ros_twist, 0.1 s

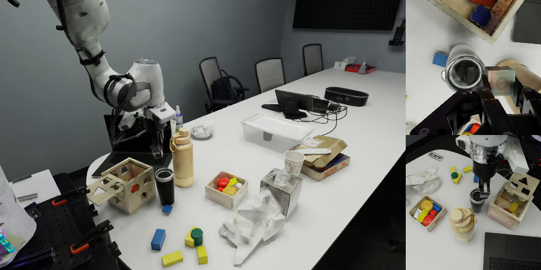R 485 70 216, 8 10 -99, 64 76 13, 29. Camera 116 -632 675, 57 69 -45, 76 -65 -2

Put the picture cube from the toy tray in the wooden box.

twist: {linear: {x: -0.089, y: 0.098, z: 0.002}, angular: {x: -0.24, y: 0.05, z: 0.26}}
gripper: {position: 0.000}
